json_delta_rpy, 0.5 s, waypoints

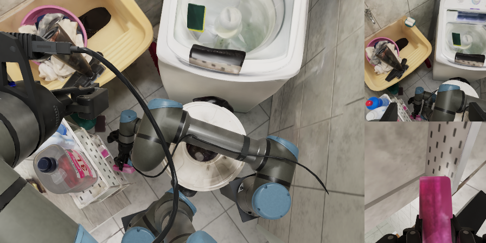R 288 302 460, -64 40 -65, 31 -65 -70, 35. L 358 151 1530, 46 -16 -87, -34 -94 0, 87. Camera 184 20 1970, 15 -5 -99, -31 -95 0

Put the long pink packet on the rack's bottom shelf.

{"right": {"position": {"x": 16.4, "y": 96.9, "z": -78.3}, "rotation": {"roll": 6.7, "pitch": -23.8, "yaw": -8.0}, "grip": 0.00}, "left": {"position": {"x": -0.1, "y": -0.1, "z": 0.0}, "rotation": {"roll": 0.0, "pitch": 0.0, "yaw": -0.1}}}
